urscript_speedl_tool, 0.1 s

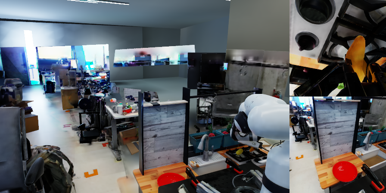R 838 691 1269, 37 86 35, -68 0 73, 23. Camera 763, 0 22 98, 100 0 0

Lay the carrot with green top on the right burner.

speedl(in_tool([0.015, -0.002, 0.023, 0.00, 0.00, 0.00]), a=5)
rq_move(255)
